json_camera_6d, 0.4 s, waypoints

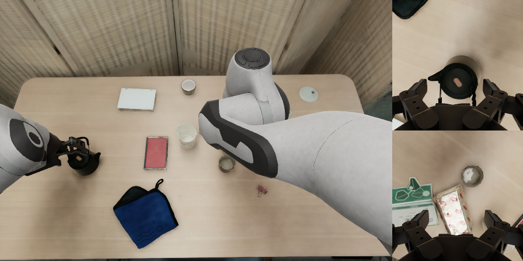R 110 -3 792, 0 43 90, -84 49 -23, 85. L -397 88 812, 19 38 90, -93 35 4, 85. Camera 878, 0 -43 -90
{"right": {"position": [0.110, -0.003, 0.792], "rotation": [0.539, 0.761, -0.362, -0.842, 0.488, -0.229], "gripper": 0.085}, "left": {"position": [-0.397, 0.088, 0.812], "rotation": [0.303, 0.853, -0.425, -0.934, 0.353, 0.045], "gripper": 0.085}}

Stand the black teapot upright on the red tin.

{"right": {"position": [0.110, -0.003, 0.793], "rotation": [0.546, 0.755, -0.363, -0.838, 0.495, -0.229], "gripper": 0.085}, "left": {"position": [-0.401, 0.080, 0.823], "rotation": [0.284, 0.866, -0.412, -0.939, 0.338, 0.064], "gripper": 0.085}}
